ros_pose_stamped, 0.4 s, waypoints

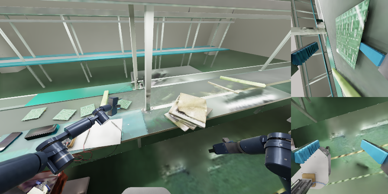R 386 -423 100, 31 1 -95, 2 -100 -1, 92. L 853 257 57, 83 -27 -49, -46 15 -87, 92. Base. Camera 149 1 675, 80 0 -61, 0 -100 0
right_pose: {position: {x: 0.3856, y: -0.4231, z: 0.1000}, orientation: {x: -0.988, y: -0.007, z: -0.156, w: 0.006}}
right_gripper: {position: 0.0917}
left_pose: {position: {x: 0.8534, y: 0.2571, z: 0.0570}, orientation: {x: -0.507, y: 0.697, z: -0.412, w: 0.297}}
left_gripper: {position: 0.0919}
base: {forward: 0.0000, left: 0.0000, turn_left: 0.000}

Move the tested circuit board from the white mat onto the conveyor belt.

right_pose: {position: {x: 0.3854, y: -0.4233, z: 0.1000}, orientation: {x: -0.988, y: -0.006, z: -0.155, w: 0.005}}
left_pose: {position: {x: 0.8459, y: 0.2576, z: 0.0622}, orientation: {x: -0.506, y: 0.695, z: -0.415, w: 0.297}}
left_gripper: {position: 0.0913}
base: {forward: -0.0001, left: 0.0000, turn_left: 0.000}
